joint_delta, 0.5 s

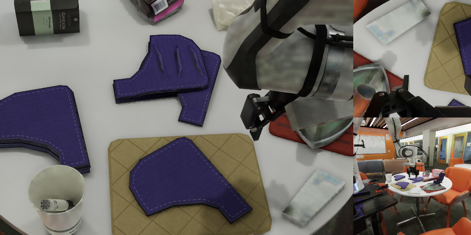R joints -7 29 0 -129 3 158 -26, 530 -65 123, 0 1 -100, -26 97 1, 81. Camera -14 191 871, 60 -9 -79, -5 -100 8

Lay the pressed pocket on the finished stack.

R526516511391454622451505
